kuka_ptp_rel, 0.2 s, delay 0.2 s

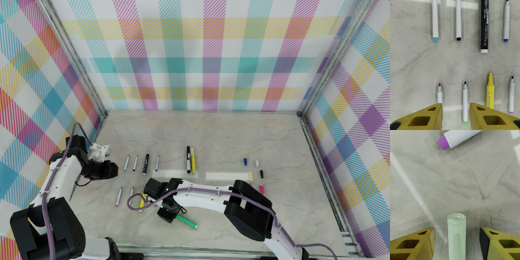R joints 67 129 98 -48 1 4, 187 124 17, 8 15 -98, 89 -45 0, 38. L joints 22 83 61 -53 21 16, 297 360 128, 34 -24 -91, 1 -97 25, 22. Camera -80 4 868, 63 3 -77, 3 -100 -2

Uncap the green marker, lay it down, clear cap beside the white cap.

R: PTP_REL {A1 0.18, A2 -0.60, A3 0.48, A4 -0.63, A5 0.38, A6 -0.30}
R: GRIP(37.3)
L: GRIP(22.7)
